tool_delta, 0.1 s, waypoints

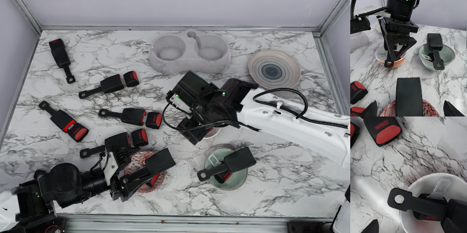R 45 620 280, -20 95 25, 66 -6 75, 71. L -91 581 154, 86 28 43, 45 1 -90, 76. Camera 720, -1 90 44, 100 1 0

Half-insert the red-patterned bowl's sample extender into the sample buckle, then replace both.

R500497498500501500501 L483498499501496499501
